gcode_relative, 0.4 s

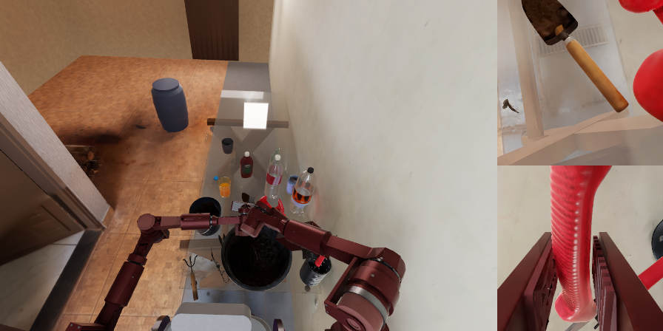R 278 -342 373, -26 -77 -58, 24 54 -81, 16. L 597 -96 165, 57 -12 -81, -18 -98 3, 89. Camera -41 -58 1160, 68 -1 -73, 2 -100 3

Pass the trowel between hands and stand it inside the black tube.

T1 G91 G1 X0.0 Y0.0 Z0.0 A0.0 B0.0 C0.0 S6.9
T2 G91 G1 X72.6 Y-0.6 Z-103.4 A-1.1 B-1.7 C0.3 S89.8
